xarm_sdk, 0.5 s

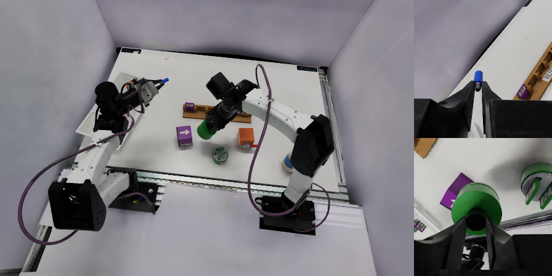R 253 18 152, 23 19 -95, -63 -71 -30, 24. L 316 210 291, 72 -69 3, -56 -61 -56, 11. Camera -198 5 891, 47 3 -88, 11 -99 2
right.set_servo_cartesian([253.3, 18.0, 151.9, -162.8, -2.5, -42.3])
right.set_gripper_position(243)
left.set_servo_cartesian([316.3, 210.3, 290.7, -87.2, -55.9, -136.3])
left.set_gripper_position(115)

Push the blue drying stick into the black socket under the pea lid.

right.set_servo_cartesian([258.5, 37.8, 79.1, -178.2, -24.7, -40.6])
right.set_gripper_position(0)
left.set_servo_cartesian([315.2, 219.1, 316.4, -83.0, -56.8, -137.7])
left.set_gripper_position(0)
